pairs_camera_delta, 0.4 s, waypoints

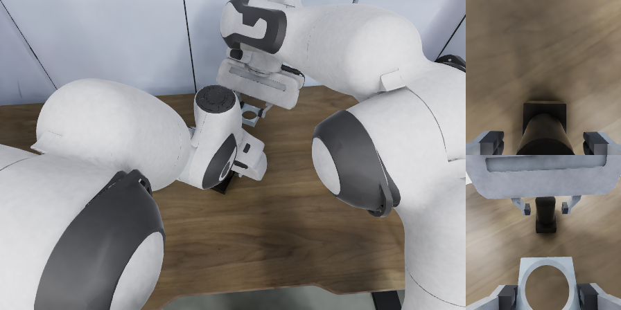R 45 -115 881, -22 84 49, -91 -36 22, 45. L -19 27 862, 4 44 90, 91 36 -22, 63. Camera 803, 0 -51 -86

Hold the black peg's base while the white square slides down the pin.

R: position x=-23 y=+39 z=-20 rotation rx=+0.4 ry=+0.1 rz=+0.1 grip=-13 | L: position x=-16 y=+38 z=-6 rotation rx=+11.7 ry=+4.9 rz=-2.4 grip=+2
